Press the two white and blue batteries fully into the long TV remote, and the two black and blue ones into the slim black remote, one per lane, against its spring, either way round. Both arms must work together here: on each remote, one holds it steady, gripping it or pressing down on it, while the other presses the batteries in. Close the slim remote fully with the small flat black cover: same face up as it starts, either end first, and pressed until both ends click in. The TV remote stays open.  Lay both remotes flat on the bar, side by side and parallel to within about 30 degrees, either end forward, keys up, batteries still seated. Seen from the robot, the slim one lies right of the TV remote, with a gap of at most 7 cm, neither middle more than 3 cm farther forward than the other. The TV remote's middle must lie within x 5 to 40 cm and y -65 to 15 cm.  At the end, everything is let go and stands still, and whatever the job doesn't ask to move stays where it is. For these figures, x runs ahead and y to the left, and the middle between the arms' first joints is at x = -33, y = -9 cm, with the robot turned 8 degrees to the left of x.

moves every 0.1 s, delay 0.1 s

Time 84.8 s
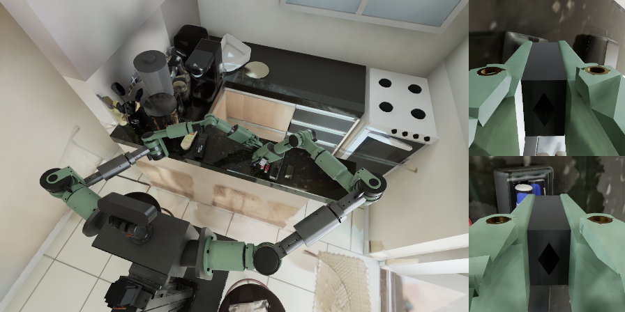C560 R528754393460589521416455531000e609668315 L539756419578563496563422497000e399715400

R501505500 L498502500
R500505500 L498502500
R500503500
hold
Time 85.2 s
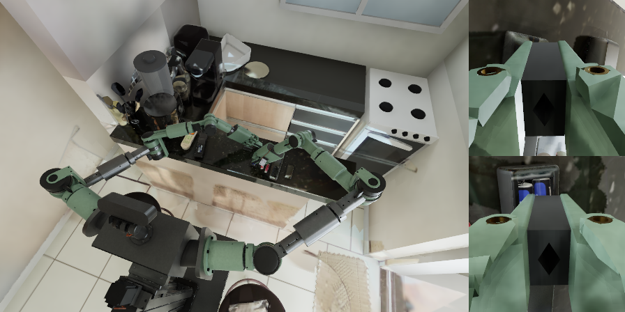C560 R528755393460589522417455532000e609668315 L538756419578563496563422497000e399715401

R501490499
R500478500
R499485506497500502500
R498497512495500503500
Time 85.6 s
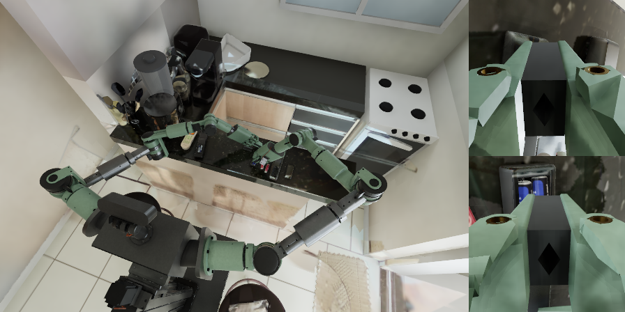C560 R528751394460589521416455531000e608667316 L538756419578563496563422497000e399715401

R497501513493500503500
R498501511493499503500
R499504505497500502500
R500506500
